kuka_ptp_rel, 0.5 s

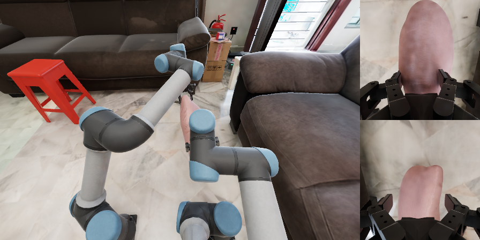R joints -187 -135 123 -93 -97 169, 254 -176 352, 23 -15 -96, -4 99 -17, 85. L joints -218 -55 41 -70 -105 -31, 591 -132 381, -24 -15 -96, -10 -98 17, 56. Camera -70 -55 914, 68 -4 -74, -7 -100 -1

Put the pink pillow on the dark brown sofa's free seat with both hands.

R: PTP_REL {A1 0.44, A2 -0.01, A3 0.25, A4 -0.18, A5 -0.11, A6 0.43}
R: GRIP(84.8)
L: PTP_REL {A1 -0.63, A2 1.33, A3 -2.61, A4 1.44, A5 0.93, A6 -1.26}
L: GRIP(20.3)
